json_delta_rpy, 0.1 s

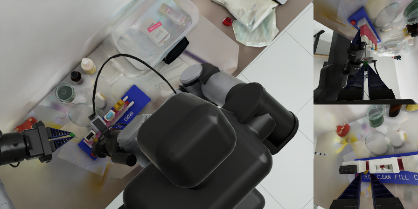R 298 125 53, 52 30 -80, 3 -94 -34, 25. L 342 171 215, -34 -71 -62, 90 -44 0, 11. Camera 55 67 1439, 14 -13 -98, -69 -72 0

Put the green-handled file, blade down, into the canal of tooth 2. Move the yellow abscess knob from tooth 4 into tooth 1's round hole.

{"right": {"position": {"x": -4.1, "y": -0.3, "z": -0.3}, "grip": 0.25}, "left": {"grip": 0.04}}
